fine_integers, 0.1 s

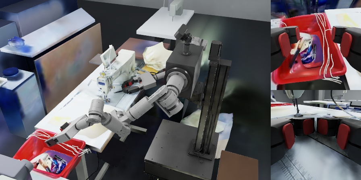R 512 -81 159, 75 63 -20, 64 -77 0, 2. L 610 668 263, 74 -14 -65, -18 -98 0, 106. Camera -253 1516 1363, 31 -77 -56, -93 -37 0
51213,-8128,15888,-20158,-7336,-16525,206,60986,66771,26281,27767,-2526,12681,10600

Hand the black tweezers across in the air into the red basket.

51069,-8115,17623,-19741,-7201,-16903,0,60965,66791,26288,27770,-2549,12684,10563
